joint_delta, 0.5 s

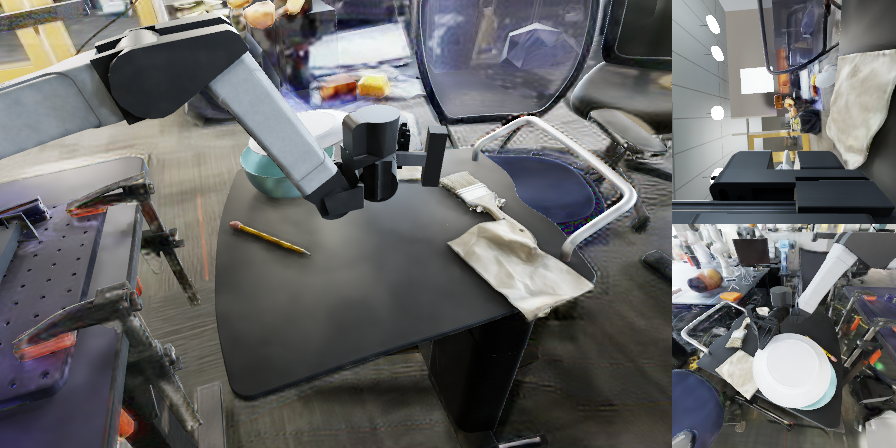R joints 3 172 109 61 -65 93, 545 200 115, 38 93 -1, -7 2 -100, 3. Camera 338 -426 422, 20 76 -62, 95 -31 -7

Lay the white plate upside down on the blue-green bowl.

R500517509505450517497
